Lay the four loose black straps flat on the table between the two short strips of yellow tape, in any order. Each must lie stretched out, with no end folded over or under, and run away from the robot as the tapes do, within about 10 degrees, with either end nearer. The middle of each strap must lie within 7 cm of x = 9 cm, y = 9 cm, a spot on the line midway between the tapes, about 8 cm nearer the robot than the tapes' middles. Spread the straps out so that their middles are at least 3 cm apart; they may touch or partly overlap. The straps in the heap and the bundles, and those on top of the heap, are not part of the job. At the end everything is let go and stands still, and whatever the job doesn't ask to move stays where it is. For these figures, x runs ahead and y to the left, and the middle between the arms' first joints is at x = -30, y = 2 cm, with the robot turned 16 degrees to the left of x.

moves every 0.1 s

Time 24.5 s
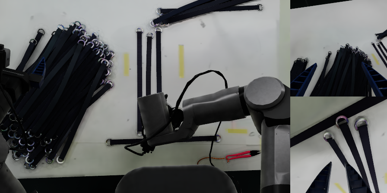C579 R512786290509598517411501545030e562686279 L418732322518559579598498479102e427725216

R502499473500536501500
R503500473500537501505
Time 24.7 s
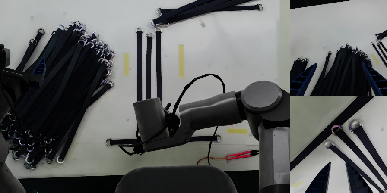C579 R513786285513598514427500568033e561689278 L418732322518559579598498479102e427725216

R502500473500537501500e492506497
R502502473500537501500e493503499
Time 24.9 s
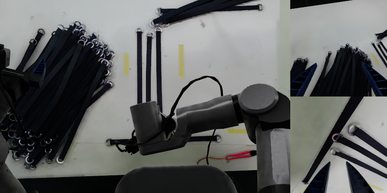C579 R514786279516598510449500586035e560691277 L418732322518559579598498479102e427725216

R504502477500536500500
R504506479500531500500
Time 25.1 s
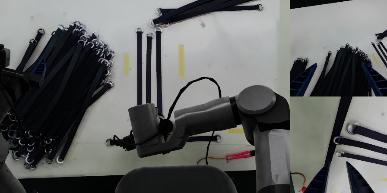C579 R515787274518598506472499596035e560692276 L418732322518559579598498479102e427725216

R503508481500526501500
R501509486500517501500e497498501
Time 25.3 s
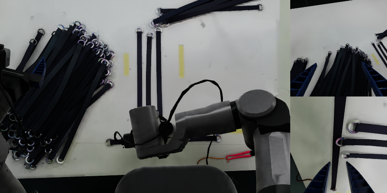C579 R515788270518598503489499599035e560694274 L418732322518559579598498479102e427725216

R501508492499511500500e493491506
R502504501501504499500
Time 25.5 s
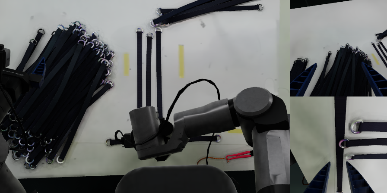C579 R515790269518598501496500600035e559693275 L418732322518559579598498479102e427725216

R500501502
hold
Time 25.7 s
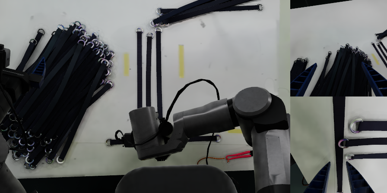C579 R516790269519598501496500600035e558693275 L418732322518559579598498479102e427725216

hold
R500499502
R500499502
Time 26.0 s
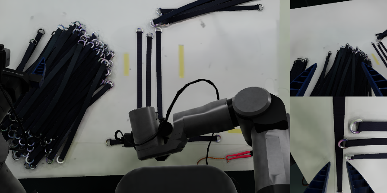C579 R515790269519598501496499600035e558693275 L418732322518559579598498479102e427725216

hold
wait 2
R500502501
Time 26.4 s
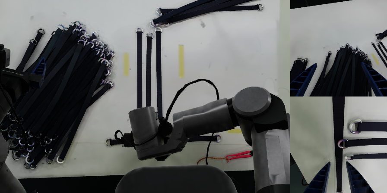C579 R515790269518598502496499600035e558693276 L418732322518559579598498479102e427725216

R500503501
R501504500e493490506
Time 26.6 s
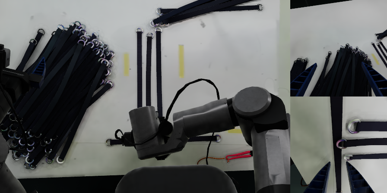C579 R515791269518598501496499600035e558692276 L418732322518559579598498479102e427725216

R500504499e491486508
R500503502
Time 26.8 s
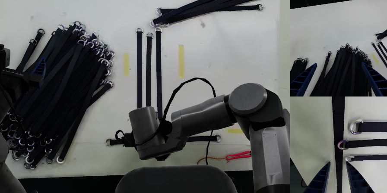C579 R515791270518598502496499600035e556690277 L418732322518559579598498479102e427725216

R500503501
R500503499
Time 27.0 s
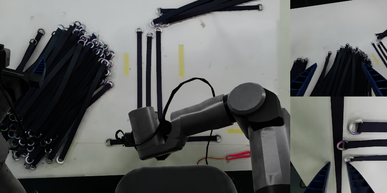C579 R516792270519598502496499600035e556689278 L418732322518559579598498479102e427725216

R500504499e494494503
R499505498e493494503
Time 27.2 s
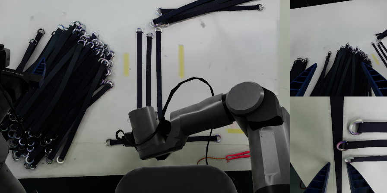C579 R516792270519598502496499600035e555688278 L418732322518559579598498479102e427725216

R500500500
hold
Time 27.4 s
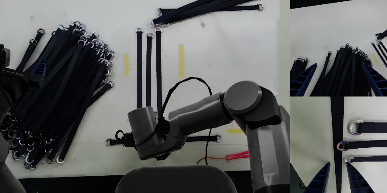C579 R516792270519598502496499600035e554687278 L418732322518559579598498479102e427725216

R500499500
hold
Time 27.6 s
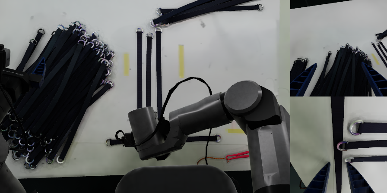C579 R515792270519598502496499600035e554687279 L418732322518559579598498479102e427725216

R500500500500500500464
R500500499500500500464
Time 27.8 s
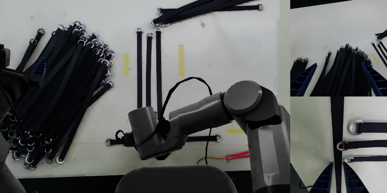C579 R515792270519598502496499600019e554687279 L418732322518559579598498479102e427725216

R500500499500500500478
R500500500500500500485
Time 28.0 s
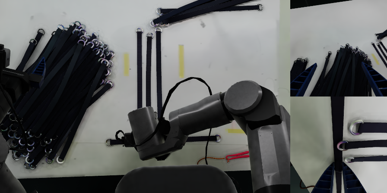C579 R515792270518598502496499600016e554687279 L418732322518559579598498479102e427725216

R500500500500500500485
R500500500500500500485
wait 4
R502495500500497500490
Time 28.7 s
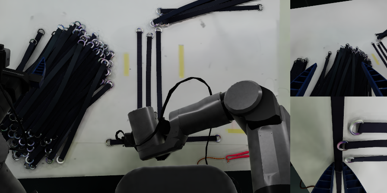C579 R515792270518598502495499600016e554687279 L418732322518559579598498479102e427725216

R503491500500494500490
R508493502500485499490
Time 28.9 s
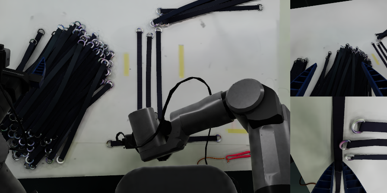C579 R516790270518598503488499599016e555686279 L418732322518559579598498479102e427725216

R512497503500478499490
R518499509500473499490
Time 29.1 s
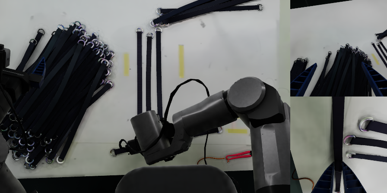C579 R519790271518598506471499596016e556684280 L418732322518559579598498479102e427725216

R522499515500470500490
R524499524500470500490
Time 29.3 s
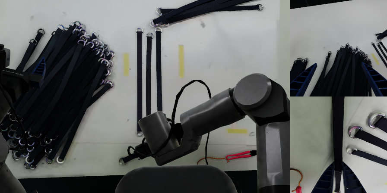C579 R523790274516598510450500587016e560681281 L418732322518559579598498479102e427725216

R524499530499470499490e530491501
R518499537500470499490e530496498
